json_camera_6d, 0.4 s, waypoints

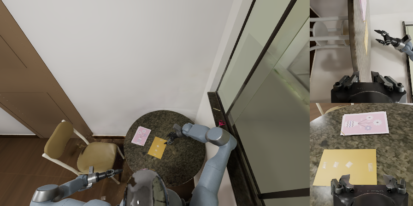R 99 342 1272, -55 47 69, 34 -63 70, 78. L -271 550 1122, 95 -13 30, 13 -68 -72, 28. Camera 1224, -2 -68 -74
{"right": {"position": [0.099, 0.342, 1.272], "rotation": [-0.759, -0.624, -0.185, 0.344, -0.625, 0.701], "gripper": 0.078}, "left": {"position": [-0.271, 0.550, 1.122], "rotation": [-0.300, -0.717, 0.629, 0.129, -0.684, -0.718], "gripper": 0.028}}

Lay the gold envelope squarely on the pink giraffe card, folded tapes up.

{"right": {"position": [0.092, 0.349, 1.281], "rotation": [-0.734, -0.654, -0.183, 0.369, -0.610, 0.701], "gripper": 0.079}, "left": {"position": [-0.273, 0.560, 1.134], "rotation": [-0.308, -0.705, 0.639, 0.108, -0.693, -0.713], "gripper": 0.027}}
